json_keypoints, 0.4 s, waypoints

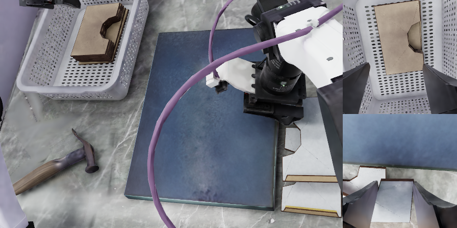R 328 -155 55, -2 31 -95, 100 3 -1, 50. L 553 329 173, 57 -13 -81, -15 -99 5, 77. Camera -19 -189 717, 43 33 -84, 13 -95 -30
{"right": {"points": [330.3, -192.5, 169.0, 293.1, -156.1, 55.3, 363.4, -153.7, 54.8]}, "left": {"points": [485.3, 344.7, 270.2, 546.2, 281.5, 175.1, 560.8, 376.8, 170.3]}}

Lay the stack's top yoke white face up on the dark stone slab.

{"right": {"points": [367.7, -61.4, 195.1, 346.8, -28.3, 80.8, 375.2, -24.4, 80.4]}, "left": {"points": [334.7, 369.7, 274.8, 364.6, 286.2, 180.8, 409.9, 370.0, 169.7]}}
